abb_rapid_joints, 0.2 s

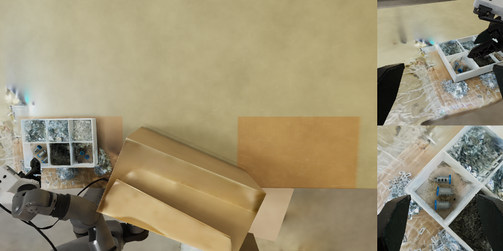R joints -99 6 18 33 107 79 -74, 301 139 113, 44 43 -79, 70 -72 -1, 58. L joints 46 64 118 -22 -89 72 -40, 164 278 227, 89 -36 -28, -36 -93 2, 82. Camera 523 -384 950, -11 4 -99, 0 -100 -4
T_ROB_R: MoveAbsJ [-99.1,6.4,17.8,33.3,107.0,78.5,-74.2], vmax, fine, tool0;
T_ROB_R: g_MoveTo 58.4;
T_ROB_L: MoveAbsJ [46.5,64.2,117.7,-22.4,-88.8,71.7,-40.2], vmax, fine, tool0;
T_ROB_L: g_MoveTo 81.7;

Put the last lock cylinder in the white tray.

T_ROB_R: MoveAbsJ [-99.1,6.2,17.0,33.9,107.0,79.2,-75.0], vmax, fine, tool0;
T_ROB_R: g_MoveTo 59.6;
T_ROB_L: g_MoveTo 81.8;
